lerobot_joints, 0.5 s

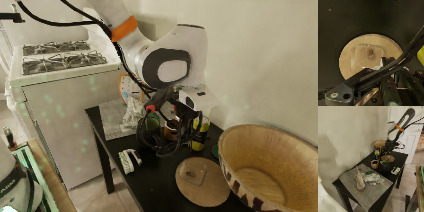R joints -14 7 -10 -140 -7 151 47, 455 -218 123, 3 -9 -100, 91 41 -1, 10. Camera 106 -430 512, 61 59 -53, 72 -70 4
{"j1.pos": -14.1, "j2.pos": 7.2, "j3.pos": -10.3, "j4.pos": -140.0, "j5.pos": -6.7, "j6.pos": 150.8, "j7.pos": 47.0, "grip.pos": 11}

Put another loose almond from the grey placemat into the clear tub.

{"j1.pos": -16.4, "j2.pos": 14.4, "j3.pos": -12.5, "j4.pos": -140.7, "j5.pos": -7.5, "j6.pos": 160.7, "j7.pos": 48.9, "grip.pos": 0}
